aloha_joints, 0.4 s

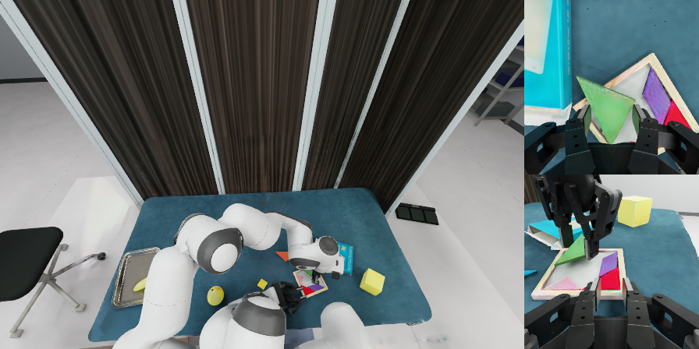R joints -75 -41 142 -152 -26 128 115, 242 -181 25, 30 -89 -35, -95 -32 0, 26. L joints -15 43 -43 -115 53 142 -32, 326 -256 35, 8 -3 -100, -96 27 -9, 46. Camera -47 -15 1090, 69 -1 -72, -2 -100 -1
[-0.265, 0.745, -0.742, -2.010, 0.921, 2.470, -0.553, 0.55, -1.310, -0.709, 2.475, -2.651, -0.452, 2.227, 2.005, 0.31]

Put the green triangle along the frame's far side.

[-0.239, 0.672, -0.715, -2.096, 0.921, 2.542, -0.738, 0.30, -1.342, -0.734, 2.512, -2.632, -0.437, 2.315, 2.004, 0.30]
